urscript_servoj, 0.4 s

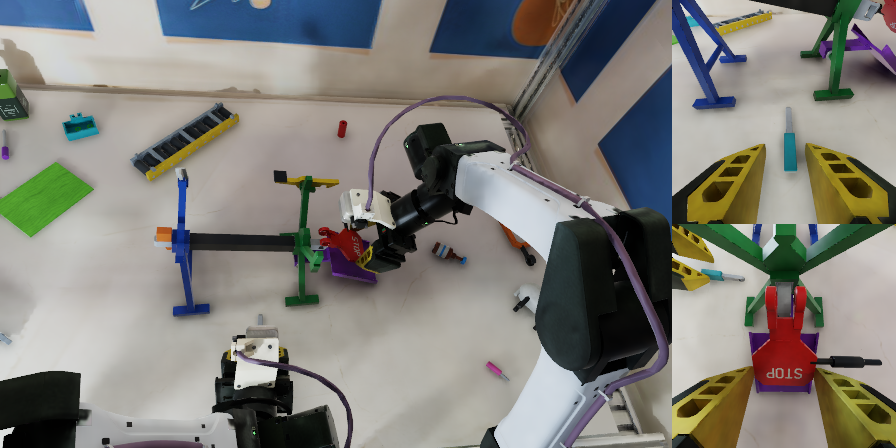R joints 10 109 79 -53 -36 -80, 351 -145 74, -2 59 -81, 100 5 1, 59. L joints -80 107 46 -14 -58 -71, 196 21 21, 85 1 -52, 0 -100 -1, 37. Camera -1 -2 699, 53 -14 -84, -8 -99 12
servoj([0.1810, 1.9047, 1.3739, -0.9239, -0.6226, -1.4021]) # right
rq_move(92) # right
servoj([-1.3973, 1.8699, 0.8068, -0.2420, -1.0110, -1.2326]) # left
rq_move(153) # left

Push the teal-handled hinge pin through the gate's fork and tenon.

rq_move(124) # right
servoj([-1.3927, 1.8871, 0.7885, -0.1897, -0.9878, -1.2082]) # left
rq_move(154) # left
